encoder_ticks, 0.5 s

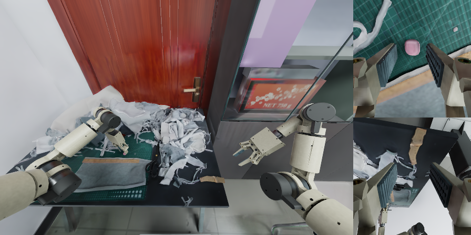R joints 163 -99 98 79 41 -140 -60, 437 -298 166, -8 58 -81, -99 -15 -1, 41. L joints -141 -94 126 -63 -23 98 -8, 574 329 35, 6 -3 -100, -44 -90 0, 37. Base. Camera 121 -2 675, 78 0 -63, 0 -100 1
3903,922,3164,2942,2514,457,1366,41,441,978,3485,1333,1791,3168,1953,37,0,0,2048

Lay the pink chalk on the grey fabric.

3903,922,3164,2942,2514,457,1366,42,445,978,3486,1341,1793,3157,1955,37,0,0,2048
